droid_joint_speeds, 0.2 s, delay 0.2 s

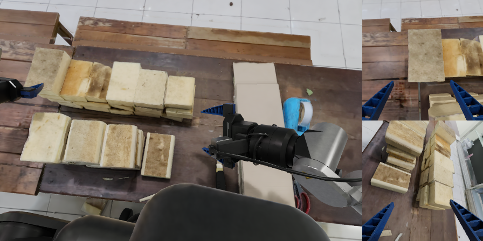R joints -33 -63 34 -130 101 -50 30, 318 -15 252, 18 76 -63, 83 23 51, 100. L joints 22 62 38 -110 -108 -66 -90, 346 528 250, 61 5 -79, 8 -100 0, 101. Camera 137 16 883, 30 6 -95, 21 -98 0

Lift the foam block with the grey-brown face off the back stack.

[0.00, 0.00, 0.00, 0.00, 0.00, 0.00, 0.00, 0.00, -0.30, -0.04, -0.42, 0.26, -0.20, 0.19, 0.00, 0.00]
